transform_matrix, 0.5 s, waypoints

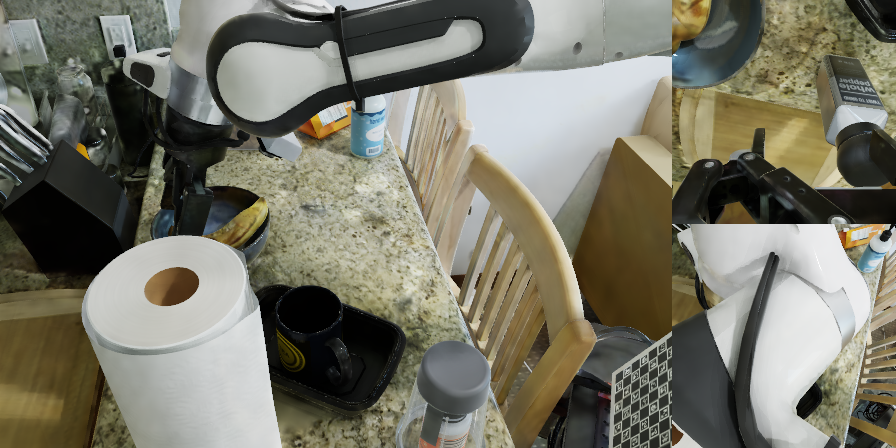R 724 167 178, 28 21 -94, -69 72 -5, 78. Camera 321 582 628, 31 -71 -63, -91 -41 0
matrix: -0.666 -0.692 0.278 0.724 -0.662 0.720 0.207 0.167 -0.343 -0.046 -0.938 0.178; gripper: 0.078

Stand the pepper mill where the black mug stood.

matrix: -0.610 -0.711 0.351 0.699 -0.613 0.704 0.359 0.211 -0.502 0.004 -0.865 0.202
